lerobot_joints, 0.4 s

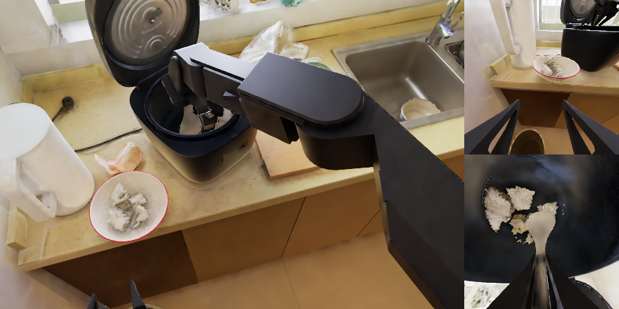R joints -84 -9 109 -25 69 19 -56, 677 27 179, 31 11 -94, -23 97 4, 16. L joints -28 1 10 119 4 -5 -15, 307 253 89, 97 7 -24, 7 -100 0, 70. Camera 113 71 773, 54 -15 -83, -27 -96 0
{"right_j1.pos": -84.4, "right_j2.pos": -8.7, "right_j3.pos": 109.2, "right_j4.pos": -25.0, "right_j5.pos": 68.6, "right_j6.pos": 18.6, "right_j7.pos": -56.4, "right_grip.pos": 16, "left_j1.pos": -28.4, "left_j2.pos": 0.7, "left_j3.pos": 10.0, "left_j4.pos": 118.9, "left_j5.pos": 4.0, "left_j6.pos": -5.0, "left_j7.pos": -14.9, "left_grip.pos": 70}

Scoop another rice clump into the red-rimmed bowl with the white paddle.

{"right_j1.pos": -83.8, "right_j2.pos": -8.8, "right_j3.pos": 108.6, "right_j4.pos": -24.5, "right_j5.pos": 68.1, "right_j6.pos": 19.2, "right_j7.pos": -56.1, "right_grip.pos": 0, "left_j1.pos": -28.4, "left_j2.pos": 0.7, "left_j3.pos": 10.0, "left_j4.pos": 118.9, "left_j5.pos": 4.0, "left_j6.pos": -5.0, "left_j7.pos": -14.9, "left_grip.pos": 70}
